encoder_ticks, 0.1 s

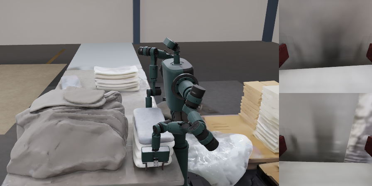R joints 29 134 109 102 126 5 13, 184 -38 38, 0 18 -98, -100 4 1, 85. L joints -26 4 62 -146 -58 57 -153, 218 429 39, -1 -18 -98, 100 -3 0, 85. Camera 441 1714 971, -10 -93 -34, -99 11 0
2373,3570,3293,3206,3484,2106,2197,85,1756,2096,2758,387,1384,2700,302,85

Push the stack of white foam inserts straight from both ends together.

2405,3560,3297,3239,3485,2132,2192,86,1726,2048,2747,387,1341,2730,362,86
